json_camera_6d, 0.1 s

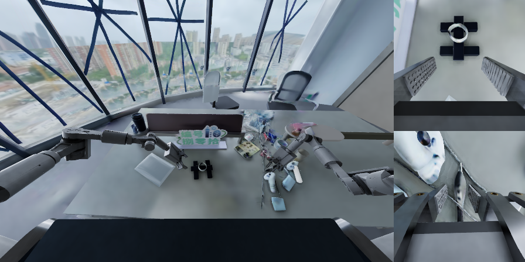R 565 285 843, -18 77 61, -38 -63 68, 40. L -74 224 779, 51 60 61, 6 69 -72, 78. Base. Camera 811, 0 -73 -68
{"right": {"position": [0.565, 0.285, 0.843], "rotation": [-0.905, 0.107, -0.411, -0.383, -0.626, 0.679], "gripper": 0.040}, "left": {"position": [-0.074, 0.224, 0.779], "rotation": [0.856, -0.410, -0.316, 0.061, 0.686, -0.725], "gripper": 0.078}, "base": [0.000, 0.000, 0.000]}

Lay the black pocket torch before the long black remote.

{"right": {"position": [0.564, 0.288, 0.845], "rotation": [-0.905, 0.107, -0.411, -0.382, -0.626, 0.680], "gripper": 0.043}, "left": {"position": [-0.074, 0.224, 0.779], "rotation": [0.856, -0.410, -0.316, 0.061, 0.686, -0.725], "gripper": 0.080}, "base": [0.000, 0.000, 0.001]}
